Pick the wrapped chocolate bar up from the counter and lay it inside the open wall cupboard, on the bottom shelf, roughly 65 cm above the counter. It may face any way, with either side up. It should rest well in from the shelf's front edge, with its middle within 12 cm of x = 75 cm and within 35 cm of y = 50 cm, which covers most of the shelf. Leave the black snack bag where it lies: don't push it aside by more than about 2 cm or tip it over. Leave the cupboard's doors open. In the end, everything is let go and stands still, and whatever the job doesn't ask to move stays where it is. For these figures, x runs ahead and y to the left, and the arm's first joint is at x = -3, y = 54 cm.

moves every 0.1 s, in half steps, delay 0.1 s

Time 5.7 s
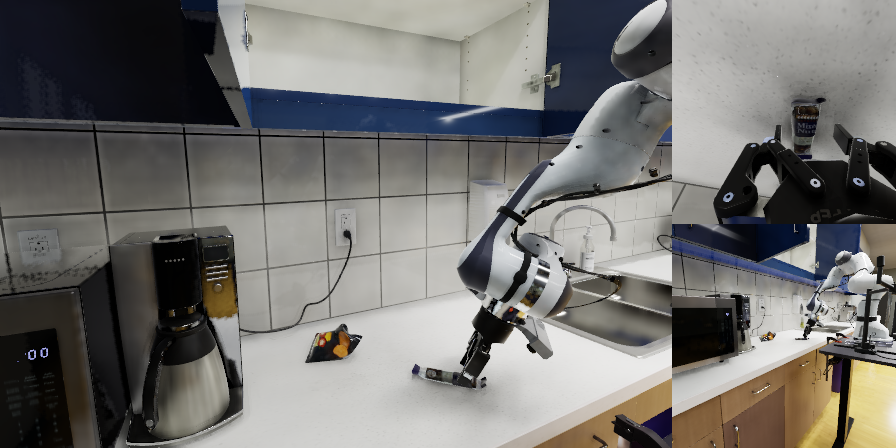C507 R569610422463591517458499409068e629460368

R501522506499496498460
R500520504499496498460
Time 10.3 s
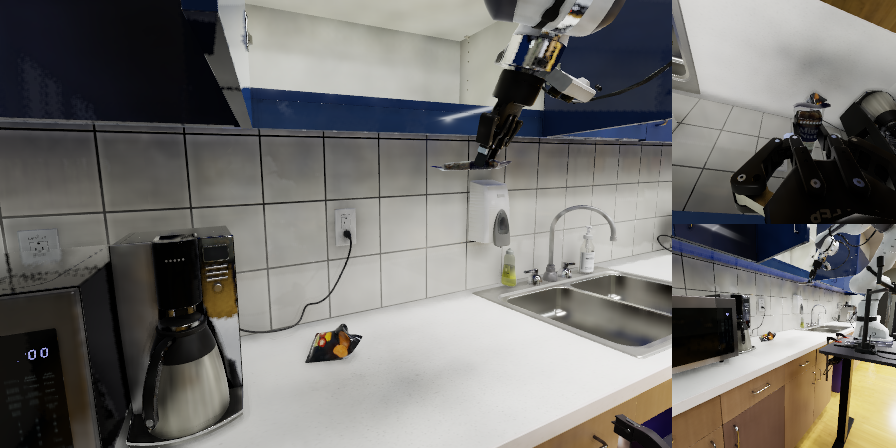C507 R577489419474591533424502435028e591432277

R516356475508526511490
R511358483506526511490
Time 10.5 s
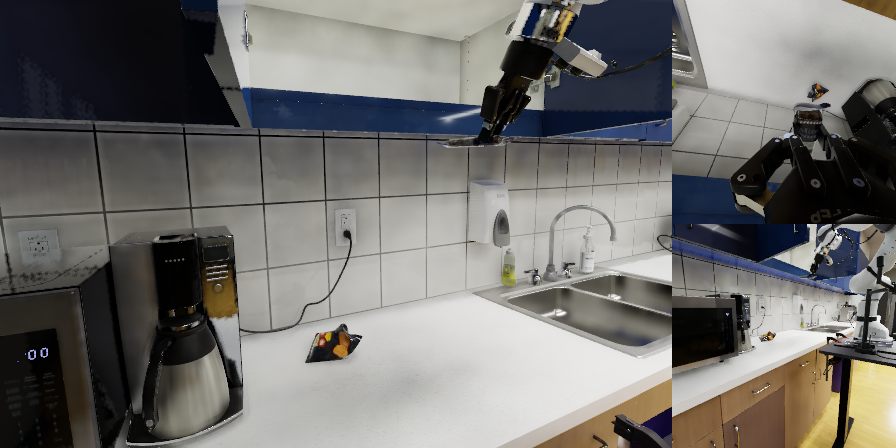C507 R578478418473588538421503438028e590433274

R508358489503526510490
R500364509499524507490
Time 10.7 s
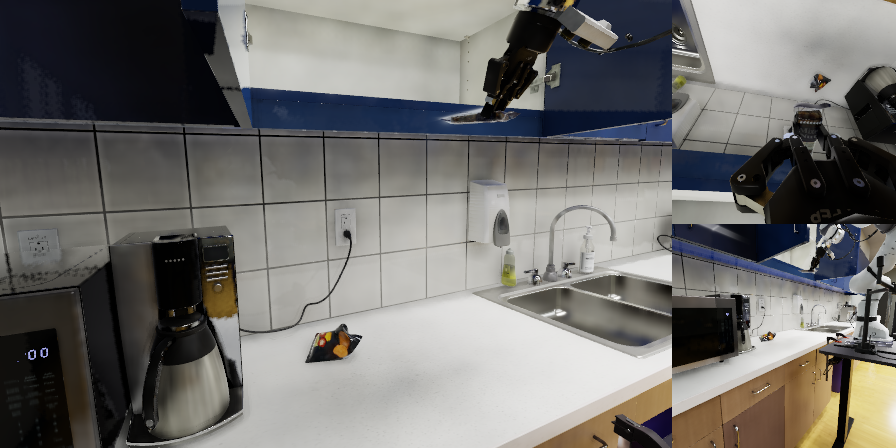C507 R579466418473586543418503442028e590434272

R495370528497524504490
R486390558495524503490
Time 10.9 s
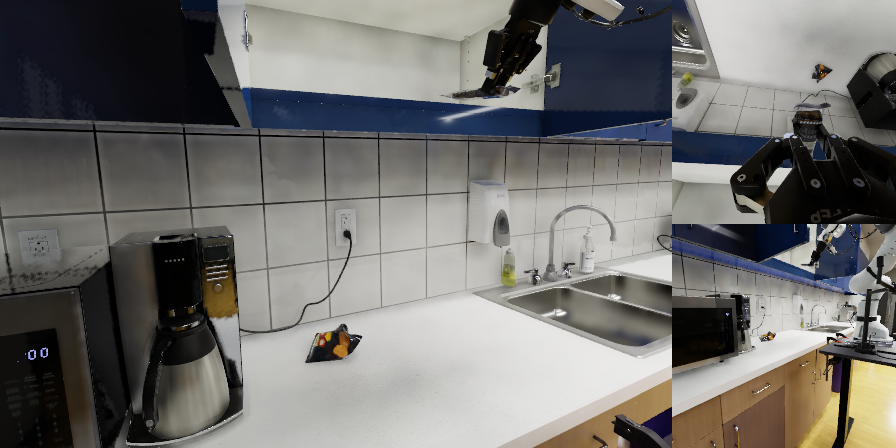C507 R579455418473584546416502447028e589434273

R478408585493524499490
R472444599491520500490
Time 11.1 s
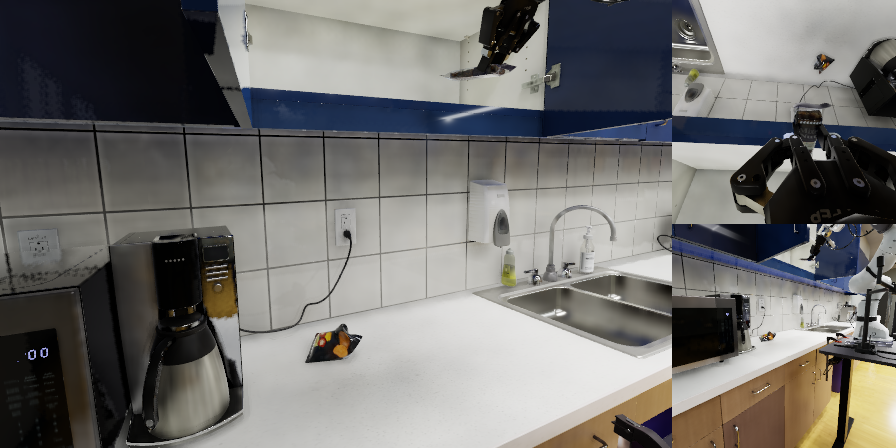C507 R577445422474583549413502451028e589433276

R470470603491518500490
R471484602491516500490
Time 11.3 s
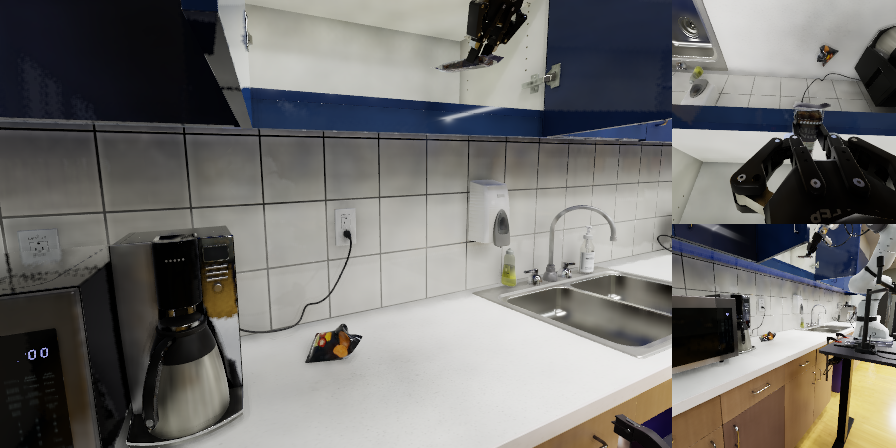C507 R575440429476583550411502454028e589430283

R482492576493514499490
R480496577496512500490
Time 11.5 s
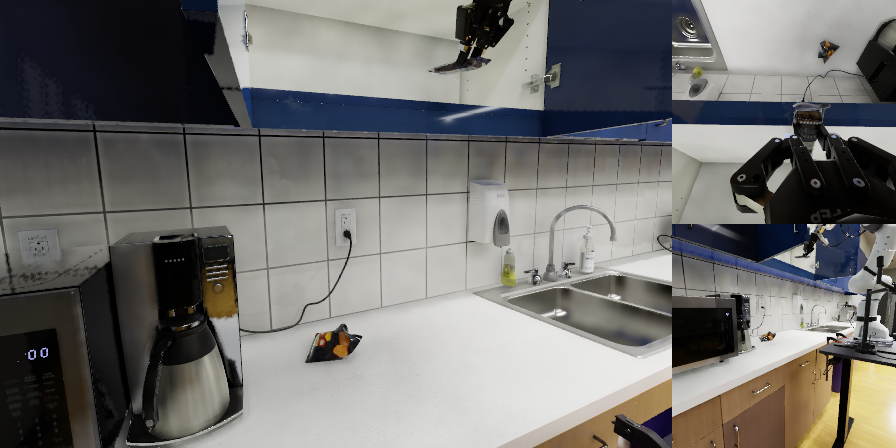C507 R572439435476584549410501456028e590428290

R477502579497510499490
R473506588497508499490
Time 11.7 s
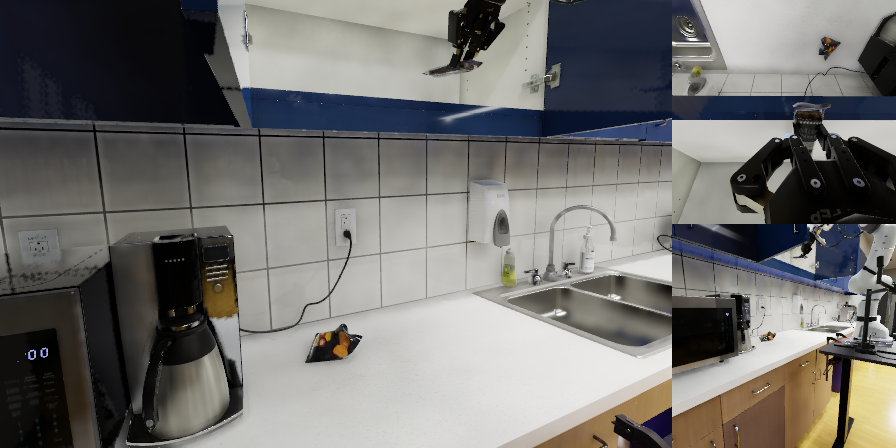C507 R570439440477584549410500457028e591427296

R479508571497508499490
R478512573497508499490
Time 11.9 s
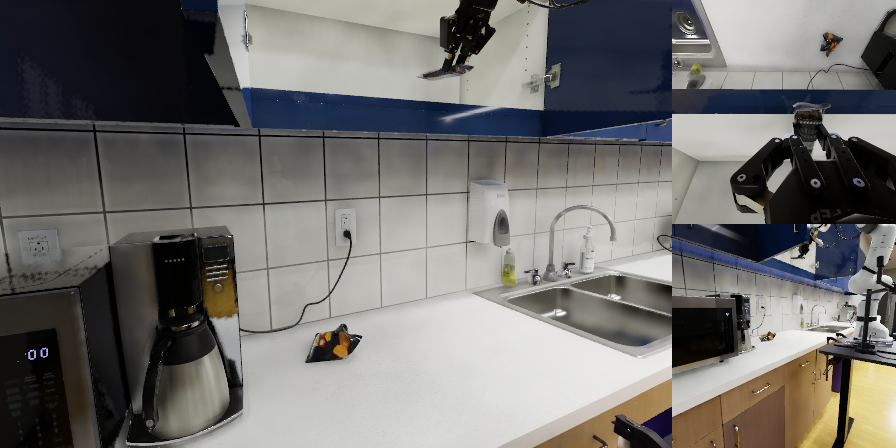C507 R568439446477584549410500457028e593427301

R479514578497508499490
R473518588498506501490
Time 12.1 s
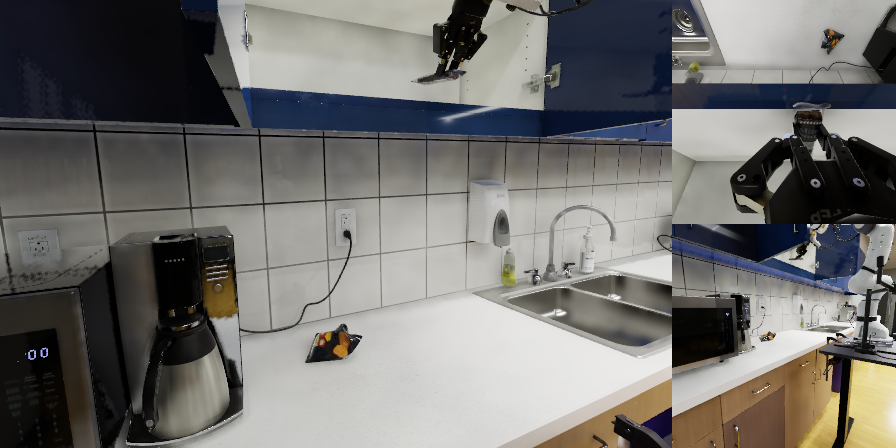C507 R566440451478585548409501458028e594426306

R468520592498506501490
R471520589499506503490
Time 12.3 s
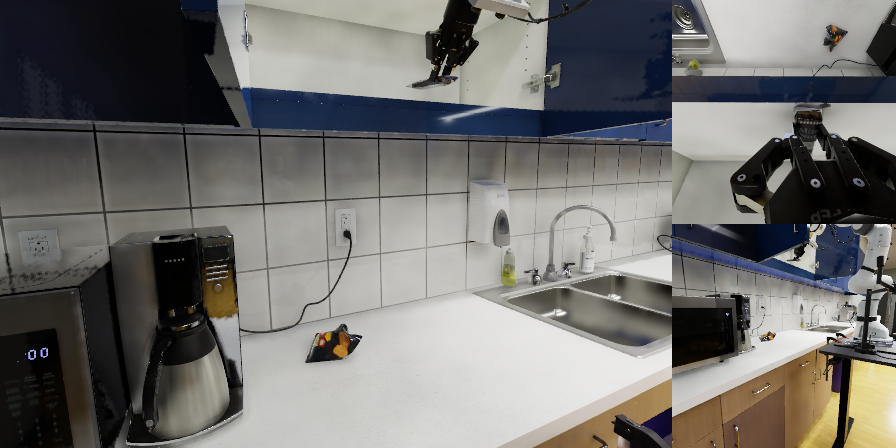C507 R563442456479585548409501458028e596426312

R477514579499506503490
R481508565499506503490
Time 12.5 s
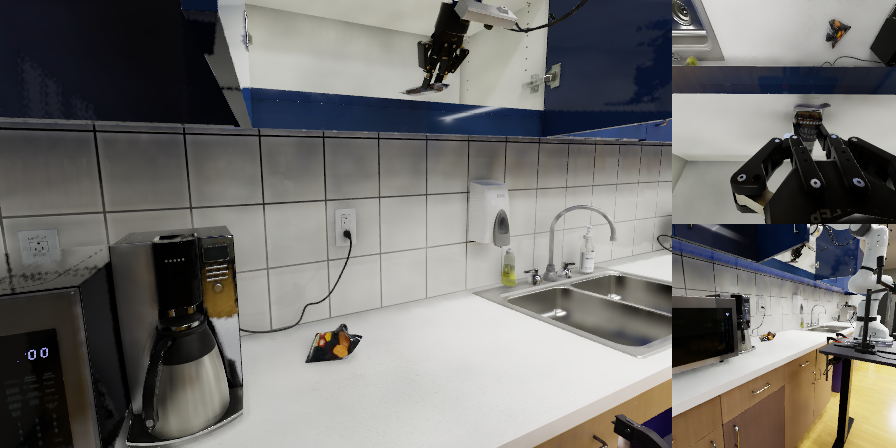C507 R561444462479585548409501458028e598427318

R485504552499506503490
R485502543499506503490
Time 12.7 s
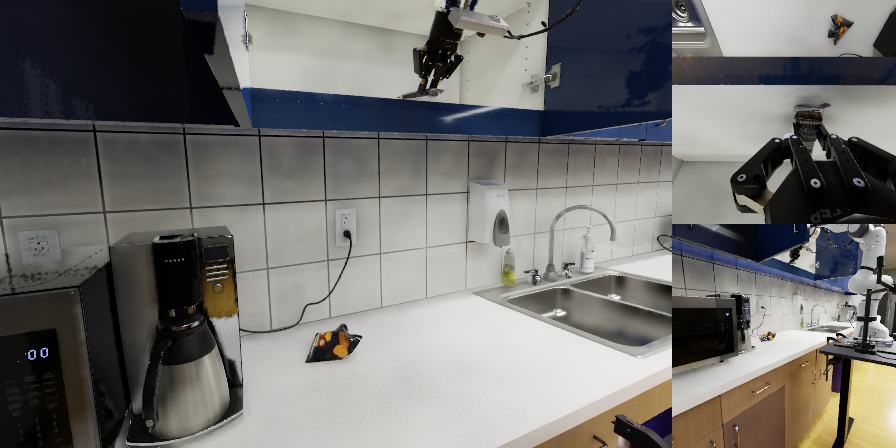C507 R560445467479585548409501458028e600428324

R486500533
R488500527
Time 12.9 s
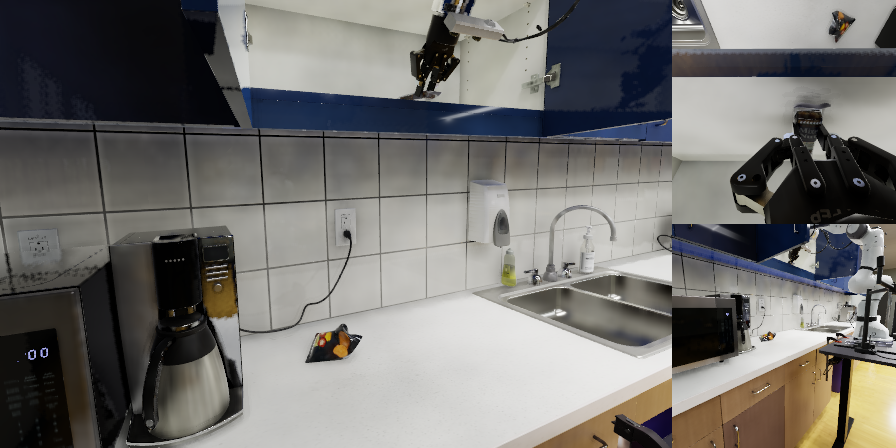C507 R559446470479585548409501458028e602429327

R489500522
R490502519
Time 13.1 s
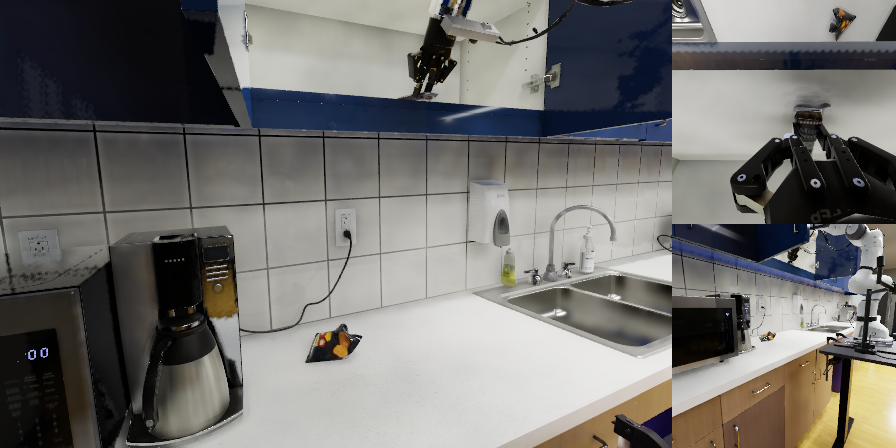C507 R558446472479585549409501458028e602429330

R492502518
R493502517
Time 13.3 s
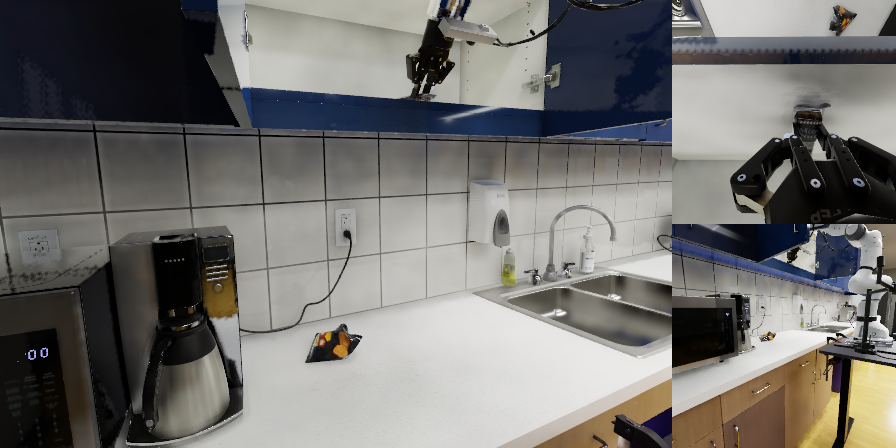C507 R557446474479585549409501458028e603430332

R495502512
R498500505
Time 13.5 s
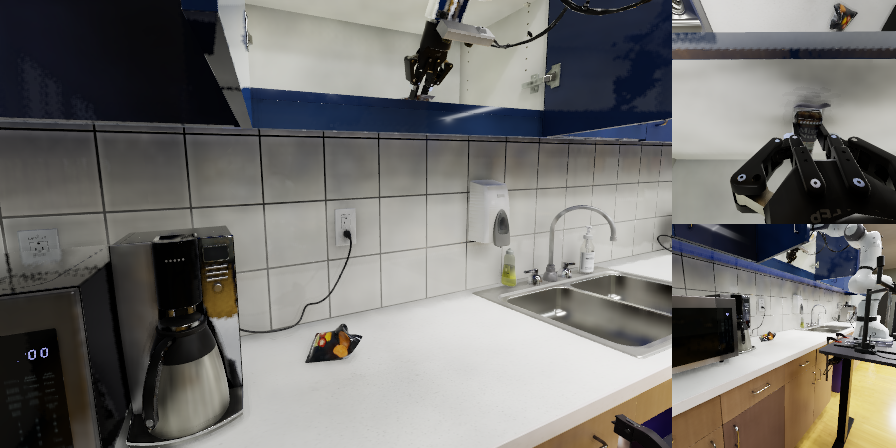C507 R557447475479585549409501458028e603431333

hold
hold
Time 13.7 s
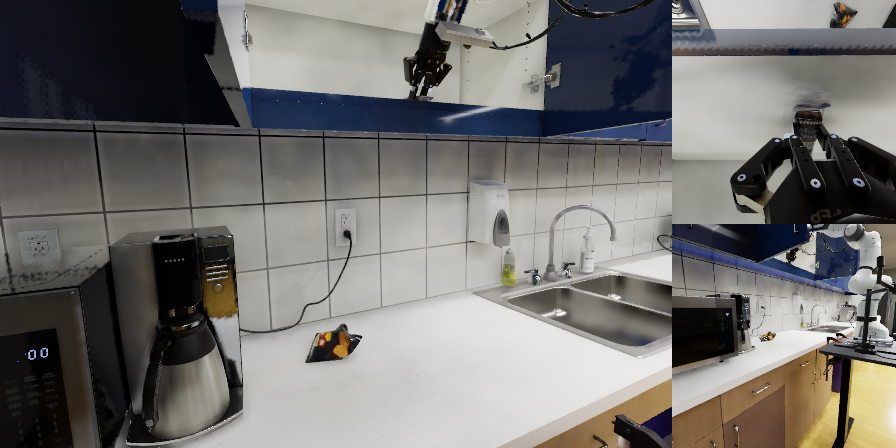C507 R556447476478585549409501458028e604431334

R503498496
R503498496
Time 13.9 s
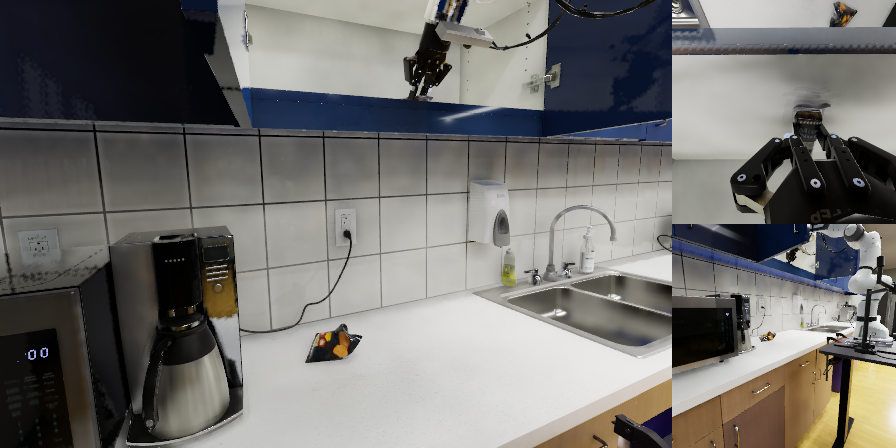C507 R556447476478585549409501459028e604431335

R503500496
R504500495
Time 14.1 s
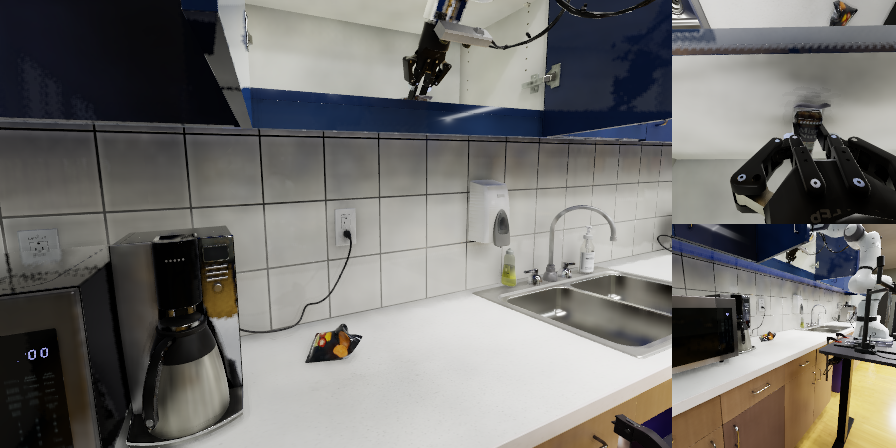C507 R556446476479584549409500460028e604431335

R505502497
R507502496
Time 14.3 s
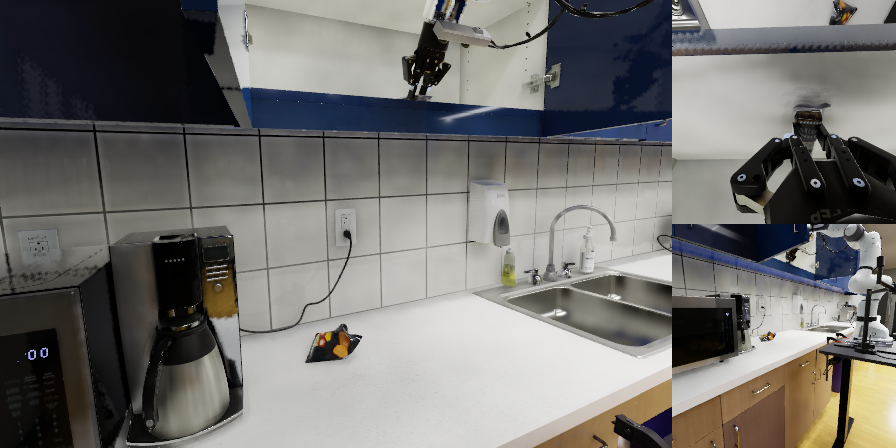C507 R556446476479584549408500460028e604431335

R505502497
R503502496
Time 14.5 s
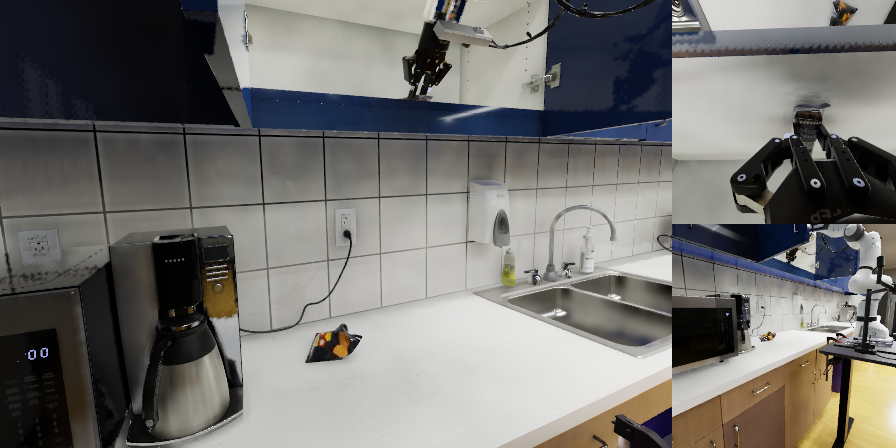C507 R556447476479585549408500461028e604431335

hold
hold
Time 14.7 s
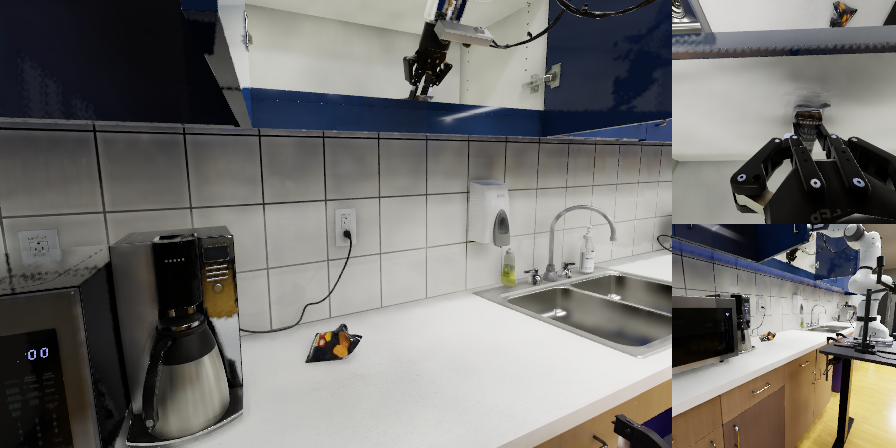C507 R557447476479585549408500461028e604431335

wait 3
R499504503
R498510505
R498514505
R496518509
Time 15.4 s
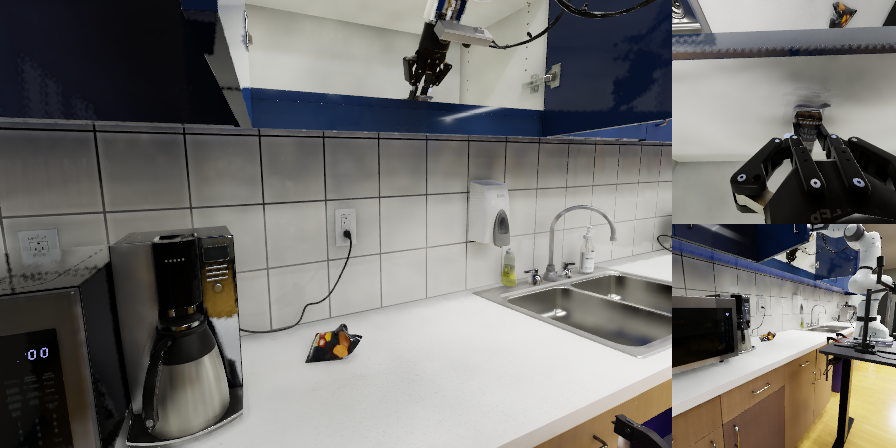C507 R556447476479585548408500461028e604431335

R496520509
R494520510
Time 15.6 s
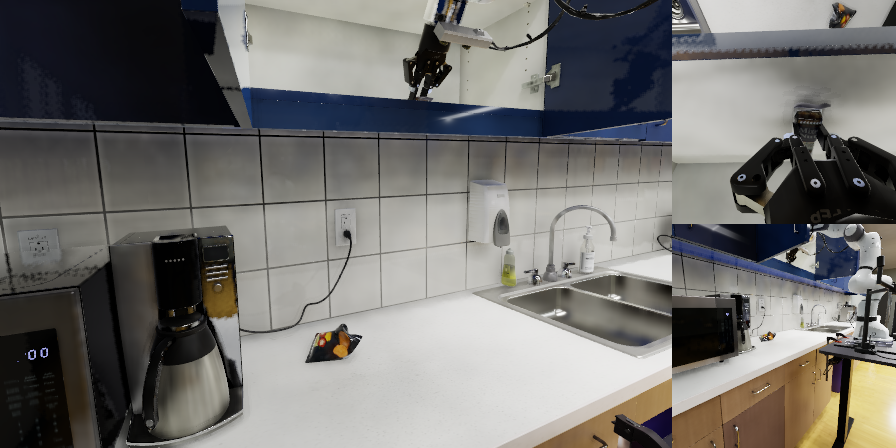C507 R556448476479585548408500461028e604431335

R493520513
R493522513
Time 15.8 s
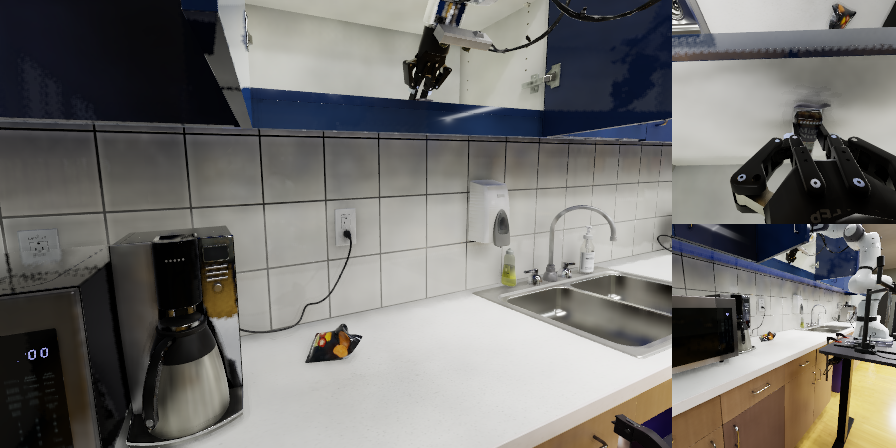C507 R556449476479586547408500460028e604431336

R492520514
R490520515
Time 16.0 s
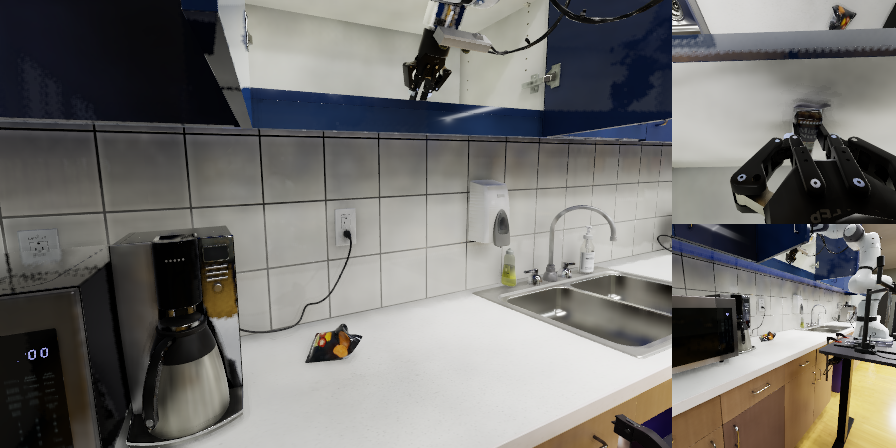C507 R556450476479586547408500460028e604432336

R489524517
R489528517
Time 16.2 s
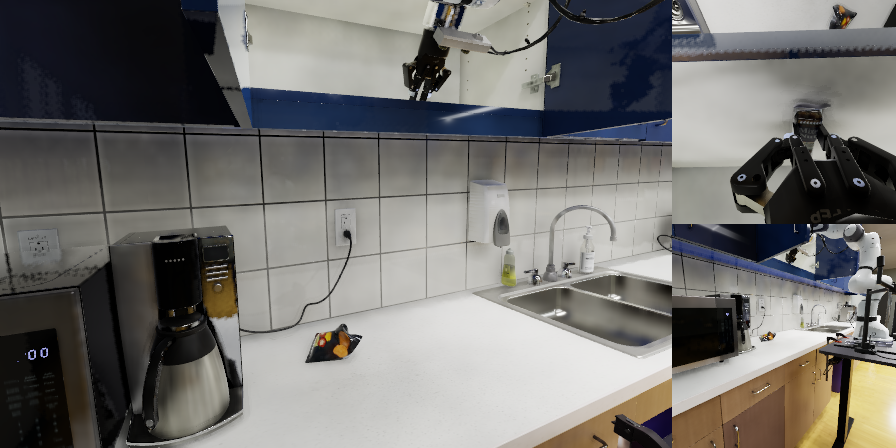C507 R556450477479586547408500460028e604432336

R487534518
R500500500500500500490
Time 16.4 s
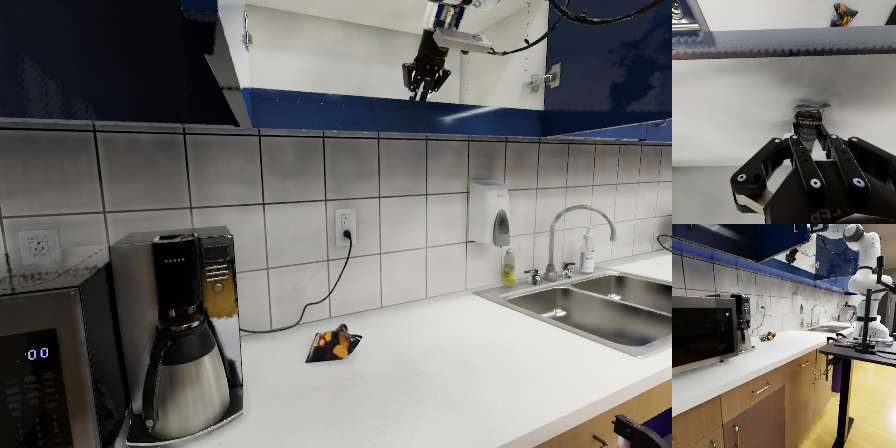C507 R556450477479585548408500460028e604432336

R500500500
hold
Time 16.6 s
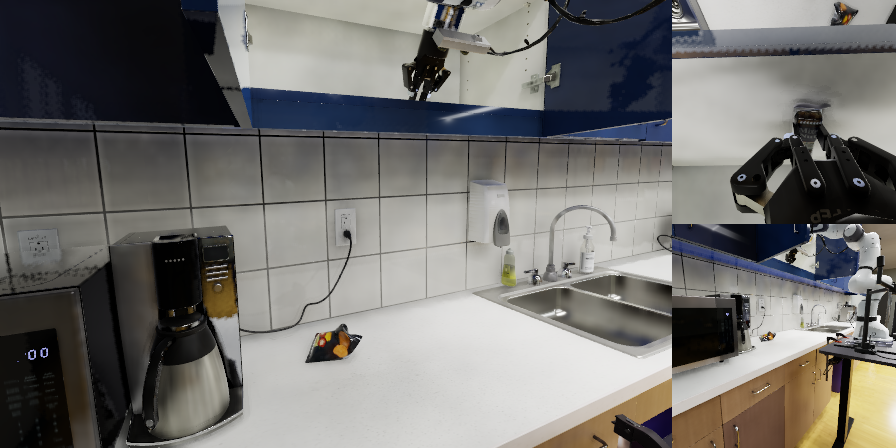C507 R556450477479585548408500460028e604432336

hold
hold
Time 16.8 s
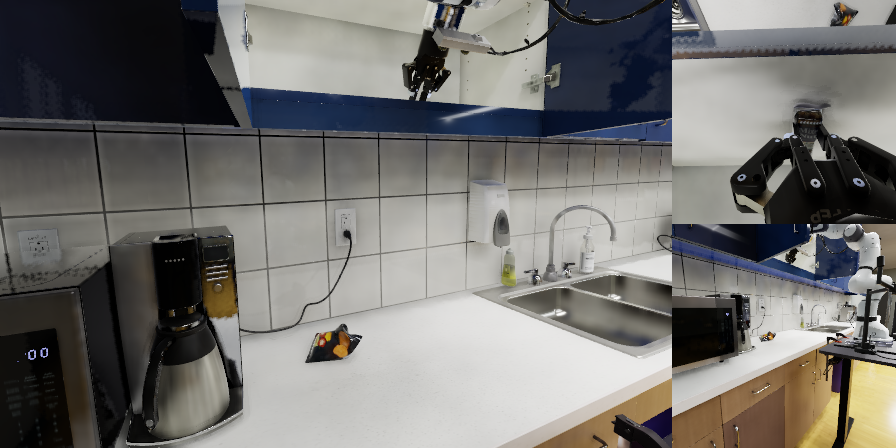C507 R556450477479585548408500460028e604432336

R498500501500500500540
R498500501500500500540
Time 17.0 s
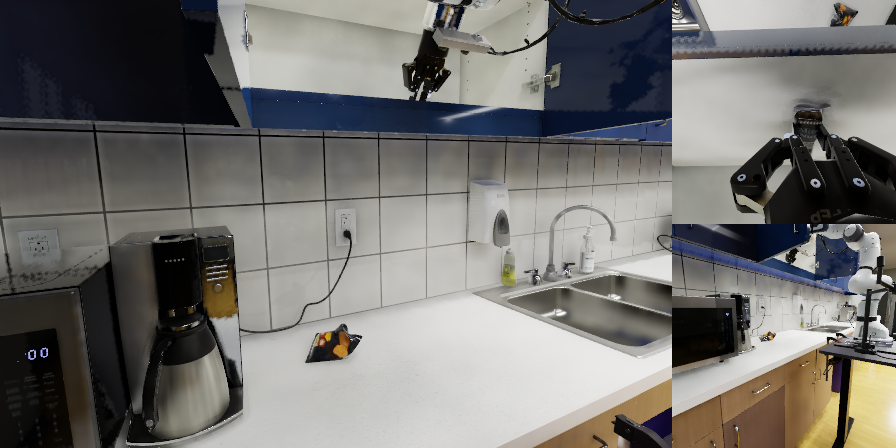C507 R556450477479586548408500460028e604432336

R500496500500500500540
R501492497500500500540
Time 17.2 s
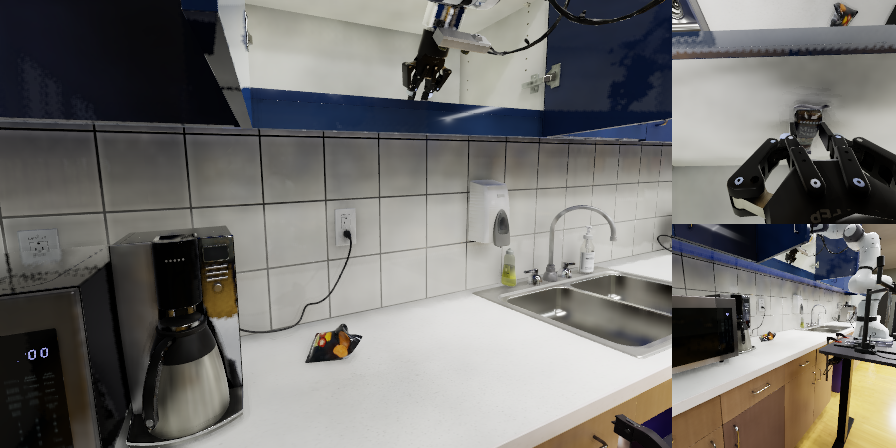C507 R556450477479585548408500460042e604432336

R506476485500500500540
R510460472500500500531
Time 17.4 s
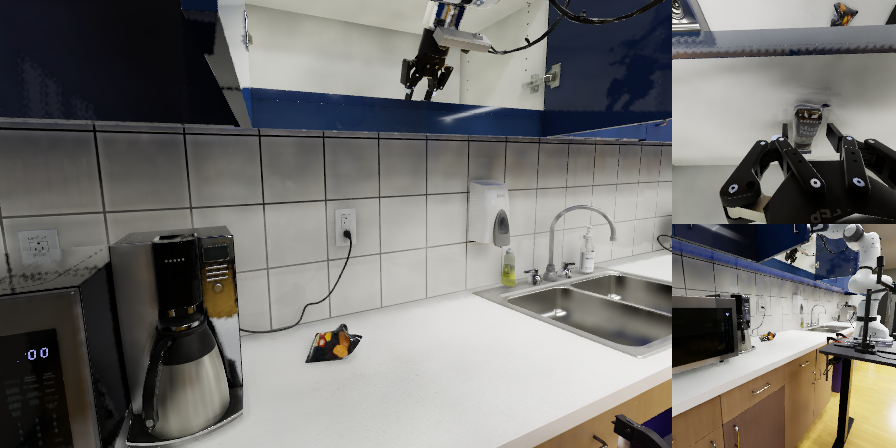C507 R557449477479585548408500460061e604432336

R522446445500500500521
R531436419500500500511
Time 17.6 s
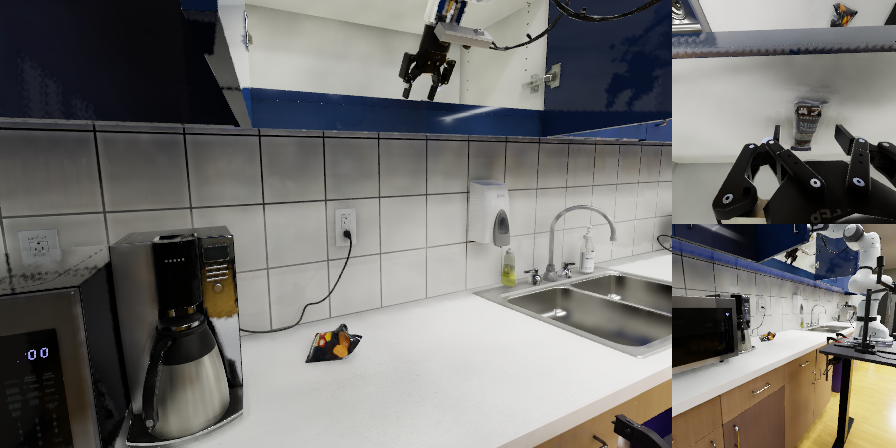C507 R557447476479585548408500461080e604431336

R543430395
R551430381
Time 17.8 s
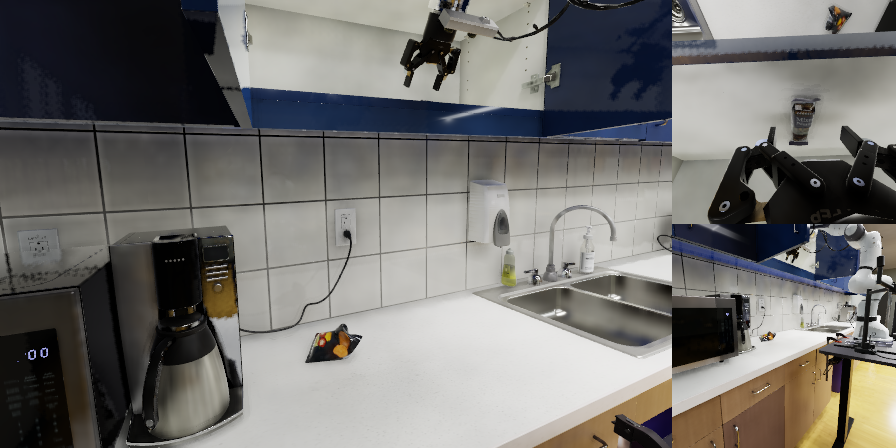C507 R559441471478585547408498461087e603430332

R556438376
R556444378
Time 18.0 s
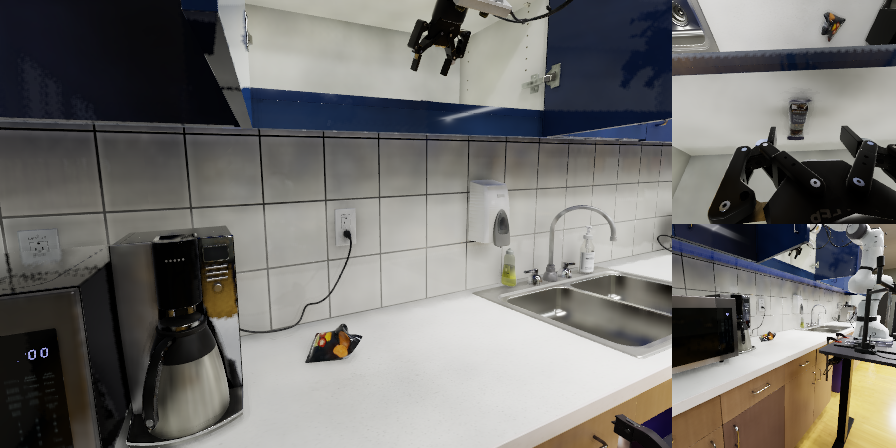C507 R562434463477585547408497460086e601428325

R552456394
R545466412
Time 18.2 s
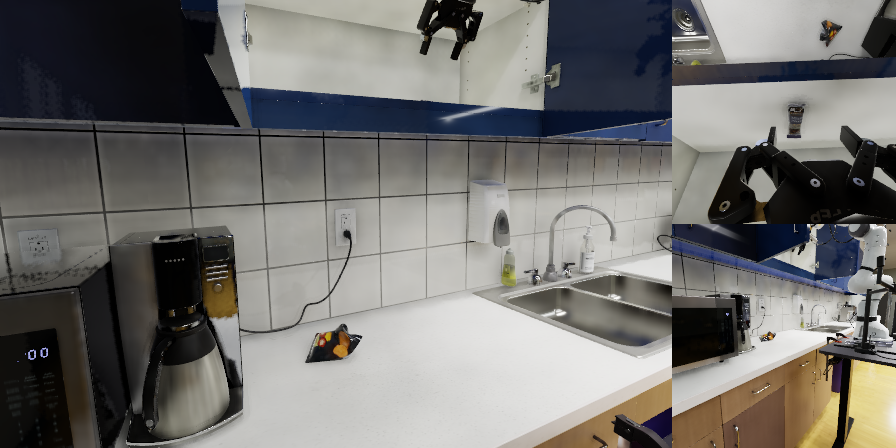C507 R565428455478585547408498461086e599427318

R530486443
R519502469
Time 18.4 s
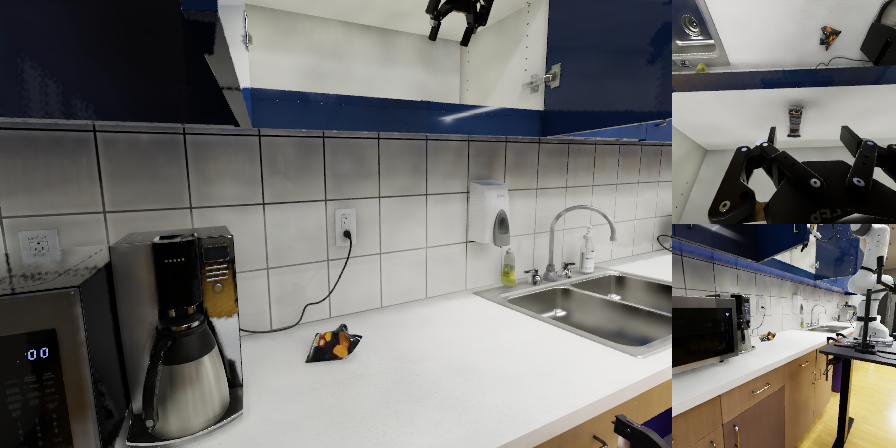C507 R568424448479585548408499461086e597426313

R511514487
R509518495
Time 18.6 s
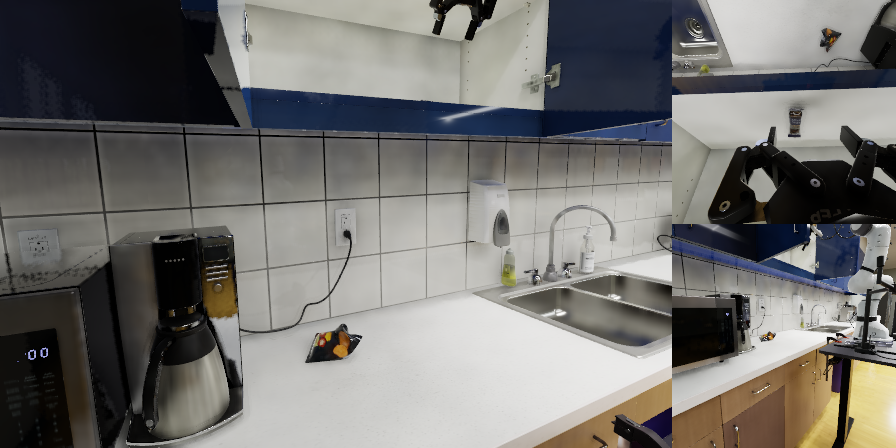C507 R569423446480586548408500462086e596426311

R510516497
R507512496
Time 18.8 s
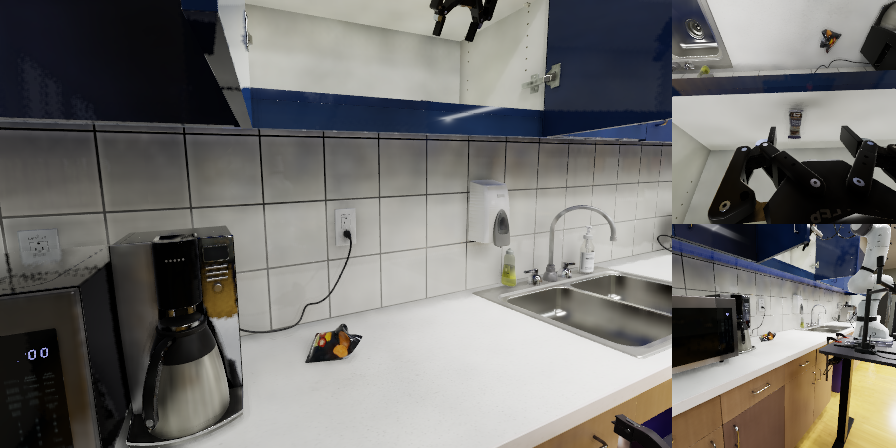C507 R569424446480586547408500461086e595426311

R507508496
R504502498
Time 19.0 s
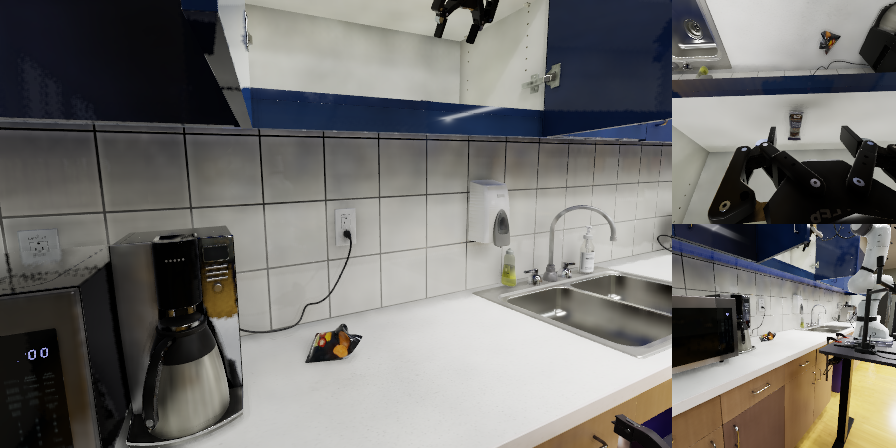C507 R570425446479586547408499461086e595426310

hold
R499498503
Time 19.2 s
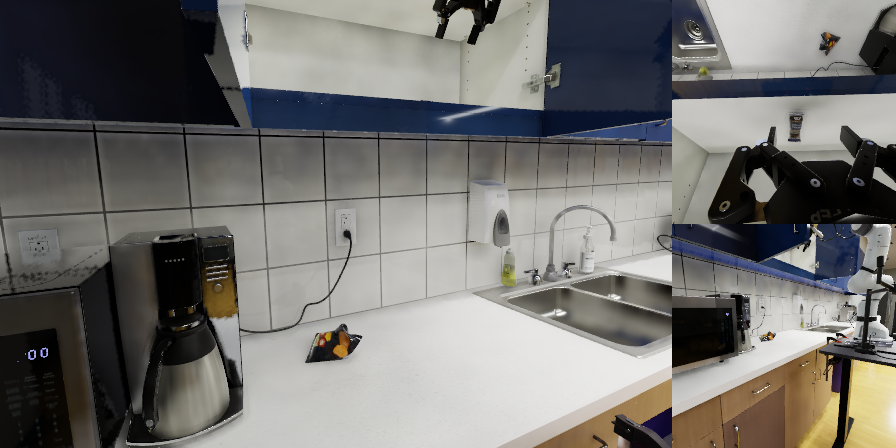C507 R570426445480586547408500460086e595426309

R498498505
R498498505
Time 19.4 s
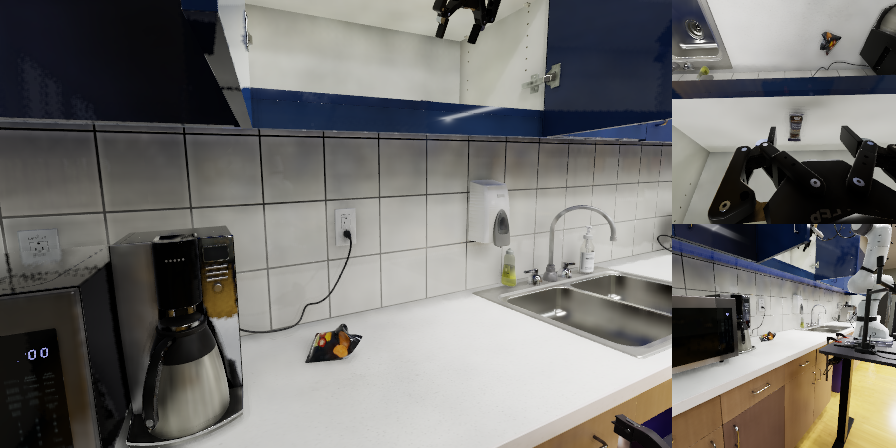C507 R570425445480586547408500461086e594426309

R498498505
R500498504
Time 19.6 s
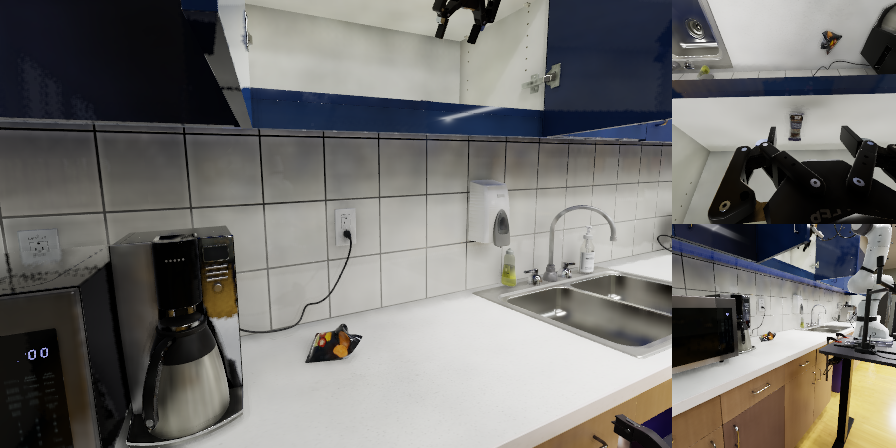C507 R570425445480586548408500461086e594426308

hold
hold
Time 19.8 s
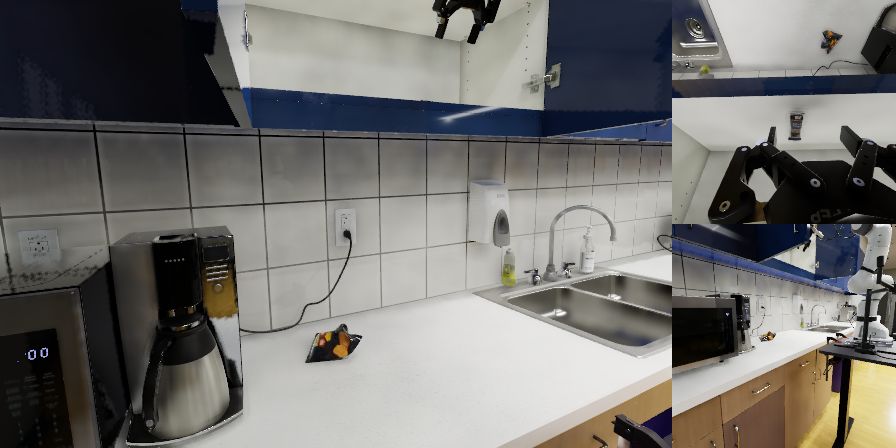C507 R570425445480585548408500461086e594426308

hold
hold
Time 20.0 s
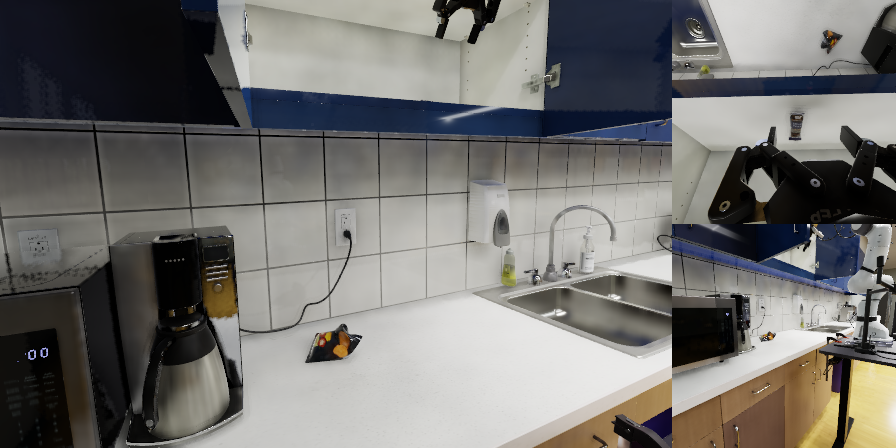C507 R570425445480585548408500461086e594426308

hold
hold
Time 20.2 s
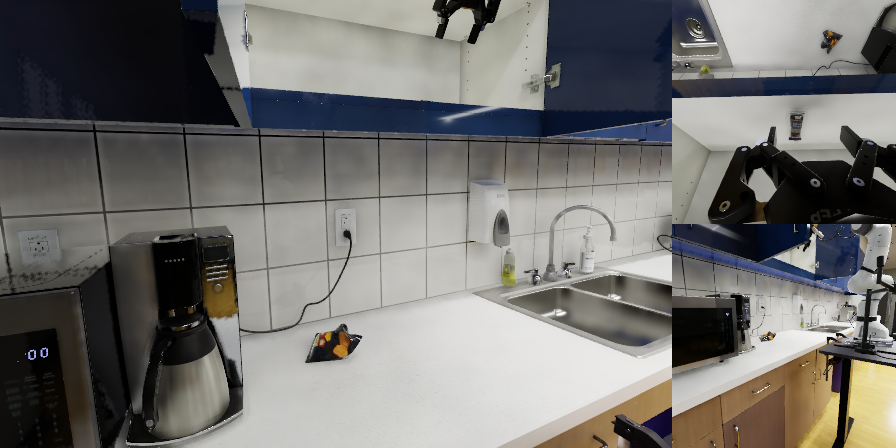C507 R570425445480585548408500461086e594426308

hold
hold
